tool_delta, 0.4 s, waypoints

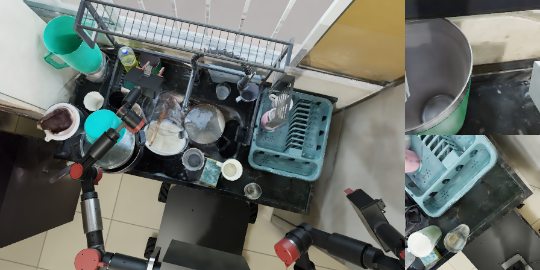R 460 928 -92, 8 95 30, 55 21 -81, 70. L -202 1231 436, 30 58 76, 93 0 -36, 60. Camera 1422, 0 99 12, 100 0 0

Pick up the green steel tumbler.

R502501499 L493499550500500500470
